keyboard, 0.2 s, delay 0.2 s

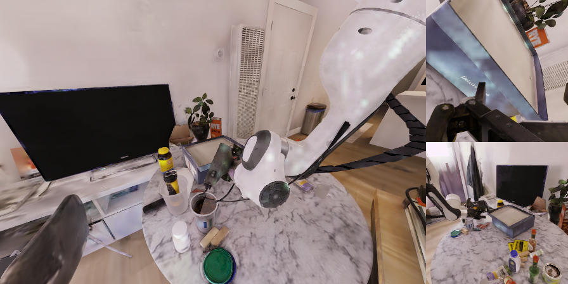R 49 342 514, -22 34 92, 43 -81 40, 89. Camera 531, -1 44 90, 100 3 0

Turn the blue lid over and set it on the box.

> d4 f21 w25 i8 q6 l6
